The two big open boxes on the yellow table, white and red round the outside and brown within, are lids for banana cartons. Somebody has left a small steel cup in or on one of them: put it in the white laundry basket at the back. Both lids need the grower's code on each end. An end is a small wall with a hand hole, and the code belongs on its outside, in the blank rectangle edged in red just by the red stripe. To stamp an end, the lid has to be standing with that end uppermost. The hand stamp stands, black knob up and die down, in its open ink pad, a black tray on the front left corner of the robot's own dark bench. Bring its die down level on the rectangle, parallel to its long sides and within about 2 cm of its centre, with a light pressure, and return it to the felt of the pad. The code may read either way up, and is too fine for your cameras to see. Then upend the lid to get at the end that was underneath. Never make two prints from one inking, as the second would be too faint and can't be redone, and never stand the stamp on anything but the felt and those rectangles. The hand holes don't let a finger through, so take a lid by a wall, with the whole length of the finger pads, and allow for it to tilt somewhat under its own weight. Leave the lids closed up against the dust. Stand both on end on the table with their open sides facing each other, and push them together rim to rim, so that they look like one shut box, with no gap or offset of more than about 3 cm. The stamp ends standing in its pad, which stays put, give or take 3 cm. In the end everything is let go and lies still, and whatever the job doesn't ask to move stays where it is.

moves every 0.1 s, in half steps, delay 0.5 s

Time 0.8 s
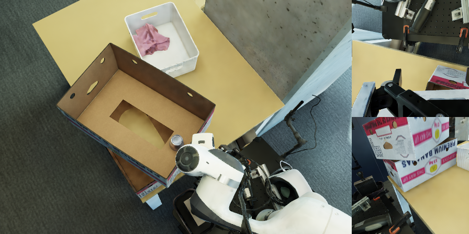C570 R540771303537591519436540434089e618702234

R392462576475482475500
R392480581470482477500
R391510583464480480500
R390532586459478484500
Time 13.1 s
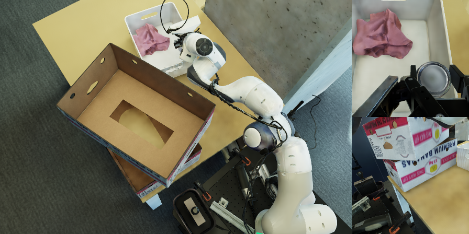C570 R511816470479574564592493538050e588764330

R505548496
R505566496497502497490
R506578498
R506582500
R501578502
R495574504
R492570507504502505490
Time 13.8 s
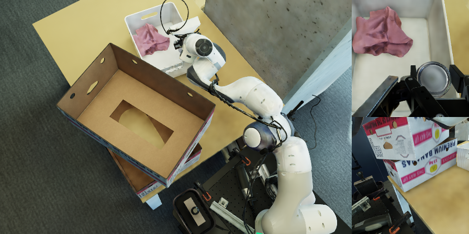C570 R511819469480575563592492538050e588765330

R491570510505502507490
R489562511507502506490
R490554513508502505490
R490542513508502505490
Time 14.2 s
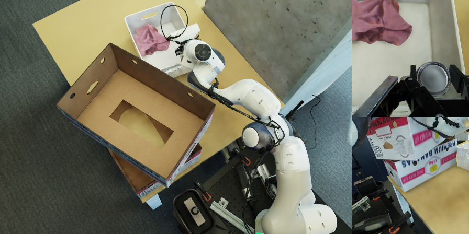C570 R513832468482577561592491539050e588769331

R490530513508502505490
R490518513508502505490
R492512512508502503490
R495508508506502504490
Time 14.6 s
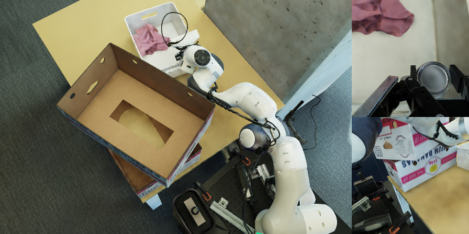C570 R513843467482578560592492539050e587776331

R495506508505502502490
R497506508505502502490
R496504506
R496504506505500502524
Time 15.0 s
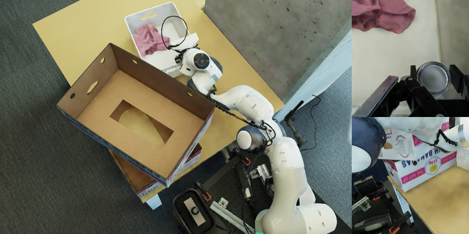C570 R513848468481578560592492539050e585780331

R497504503503500503524
R497502503503502503524
R499502503501502502516
R503502501501502502506
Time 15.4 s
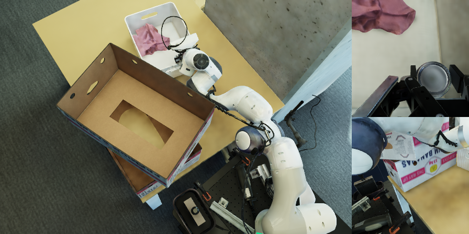C570 R512848468481577561592492538050e585782330

hold
hold
hold
hold
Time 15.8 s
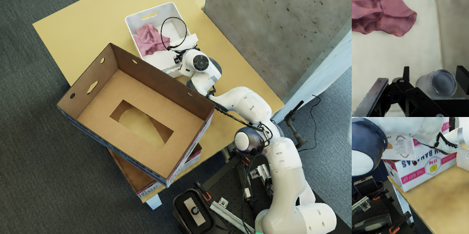C570 R512849469481576562592491539071e584783330

hold
hold
hold
hold
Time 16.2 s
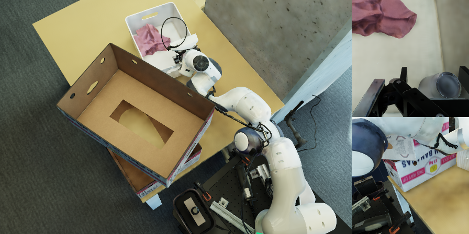C570 R512849469481575563592492538074e584783330

hold
hold
hold
hold
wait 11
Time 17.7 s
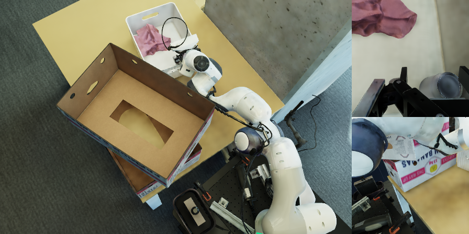C570 R512849469481575563592492538074e584783330

R499486496
R500476494
R502448489
R504424483499500498500
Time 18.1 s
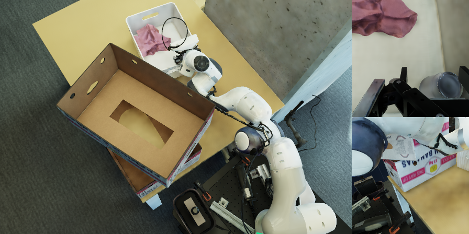C570 R512849469481576563592492538074e585783330

R509384469
R514356454
R525338443499500498486
R534330438499500496486
R553334443497506497490
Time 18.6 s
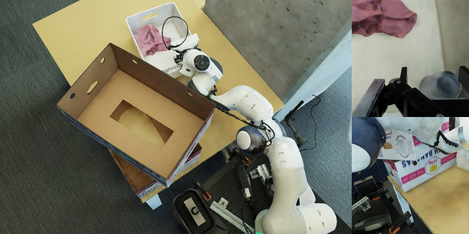C570 R512846468481576562592493538074e586778331

R567340451493510498500
R569344452492516501500
R567344452490518502500
R549344432489524500500
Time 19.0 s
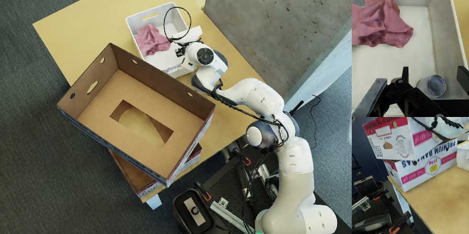C570 R515827466480575563593494536065e592761330

R532344412490530497500
R512352386490534495500
R497358366489538494500
R487372351490538495500
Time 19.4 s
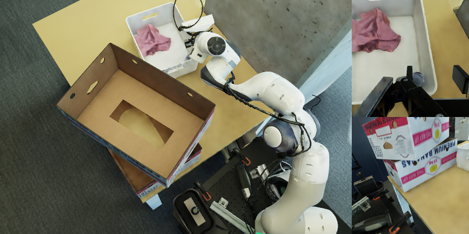C570 R526803461484576563595495530060e601741324

R480384343490538495500
R474398334491536499500
R469406332492536501500
R466414329493532503500
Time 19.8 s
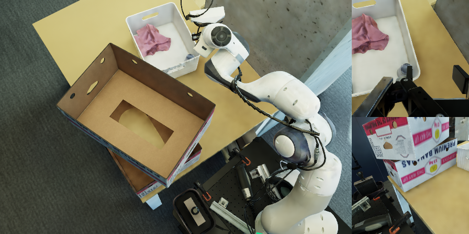C570 R534783451496580560599495514060e603726313

R461418328491530505500
R459424327490528508500
R457428328491526510500
R456434326490522513500
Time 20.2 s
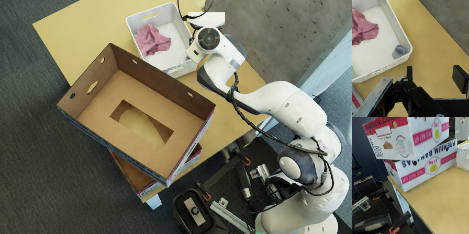C570 R534768428510584554599493493060e601713297

R453436325488520513500
R453442323487518516500
R448446323486516518500
R446454322483514522500
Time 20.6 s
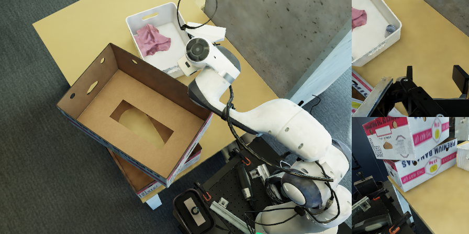C570 R533760403519587545596493474060e598705281

R445460320481512522500
R448472321478508526500
R448482321474508527500
R448502340476504527500
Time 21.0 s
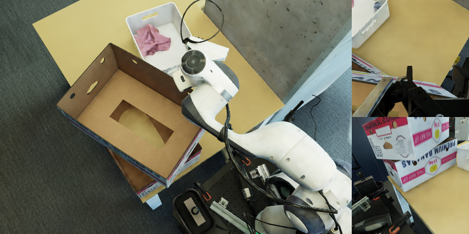C570 R530756377520592533591495459060e597701265

R448518359477500524500
R450532393479496519500e522504457
R452540416482494515500e521502477
R452534443490490513500
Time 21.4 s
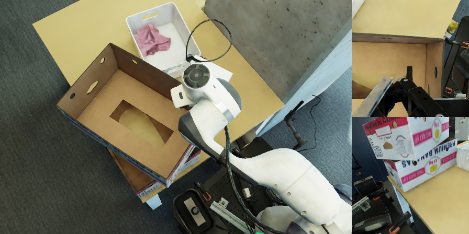C570 R527755351513597518586498448060e597700249

R449524462494488513500
R447502480501486513500
R446486489504486511500
R446472493506484510500
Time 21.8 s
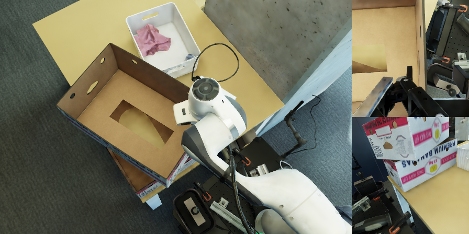C570 R525762331505600504581498442060e599701238

R444468494508484510500
R444466494508484510500
R444466494508484510500
R450468494505486509500
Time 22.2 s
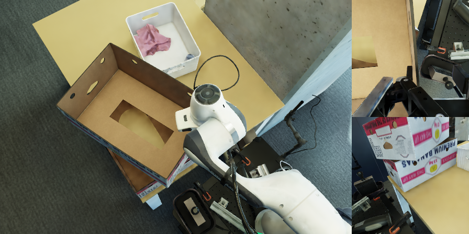C570 R526770326504600496580495440060e600701236

R464476497505488507500
R482486503501492504500
R493496505498494501500
R498502505
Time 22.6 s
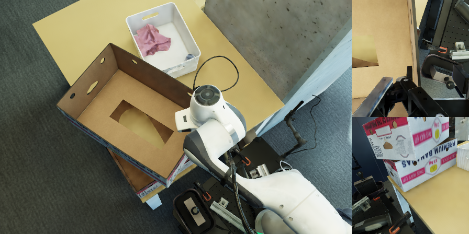C570 R524769326503600498581496441060e600701236

R500504504
R500504504
R501504504
hold
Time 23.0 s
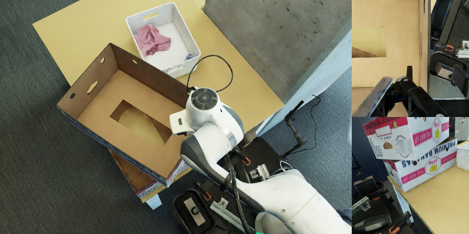C570 R519765324499600501583501445060e601701236

hold
R501498497
R502498495
R502498495
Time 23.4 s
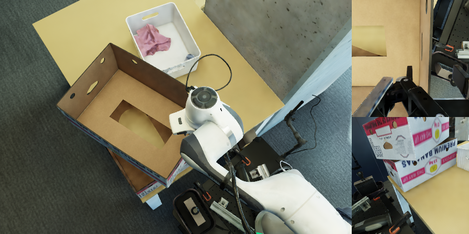C570 R519766325499600500584501446060e601701237

R505500496
R505500496
R505500496
R504498499
